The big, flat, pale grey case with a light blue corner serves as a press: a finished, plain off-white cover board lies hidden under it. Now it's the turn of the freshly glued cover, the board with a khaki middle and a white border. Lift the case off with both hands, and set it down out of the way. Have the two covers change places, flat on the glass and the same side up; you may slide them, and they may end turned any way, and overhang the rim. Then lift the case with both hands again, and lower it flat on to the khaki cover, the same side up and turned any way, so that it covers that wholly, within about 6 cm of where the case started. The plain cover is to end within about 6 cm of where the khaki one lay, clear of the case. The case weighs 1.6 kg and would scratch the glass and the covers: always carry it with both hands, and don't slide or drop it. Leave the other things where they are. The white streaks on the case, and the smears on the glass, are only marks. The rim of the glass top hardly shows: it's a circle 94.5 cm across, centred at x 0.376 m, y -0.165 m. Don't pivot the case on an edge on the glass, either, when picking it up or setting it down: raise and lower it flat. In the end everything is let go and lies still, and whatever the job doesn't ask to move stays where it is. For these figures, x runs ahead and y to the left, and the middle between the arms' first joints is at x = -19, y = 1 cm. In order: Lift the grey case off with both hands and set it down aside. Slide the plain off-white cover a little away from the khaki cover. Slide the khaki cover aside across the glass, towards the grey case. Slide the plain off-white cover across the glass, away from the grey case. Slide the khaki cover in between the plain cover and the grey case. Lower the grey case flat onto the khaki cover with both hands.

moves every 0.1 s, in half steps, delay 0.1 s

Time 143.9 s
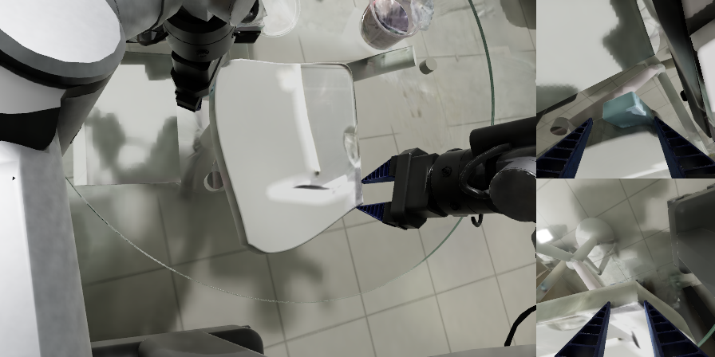C566 R604667288484599507481503402043e650601225 L537670327523597501533491594079e488572278

R491502511504500502500 L521506491498500496500
R495502508502500502514 L514504495500500496514
R498502506502500500500 L510504497500500498500
R502496502500500500507 L504498498500500500506
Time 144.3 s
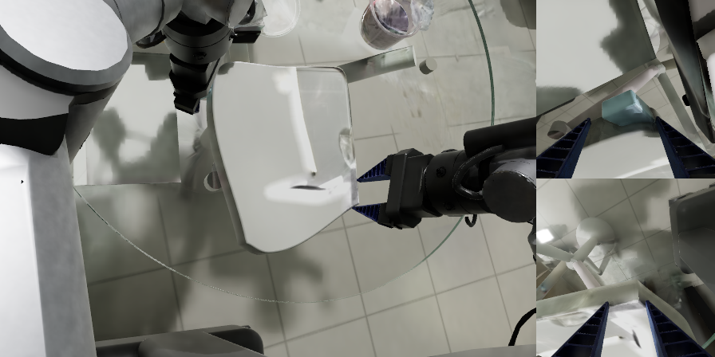C566 R604669288484598507481504402048e650601226 L538672327524597502532491594084e489573277

R508492501 L494492502
R510476501 L492478503
R510464501 L490466505
R508452503 L496452504
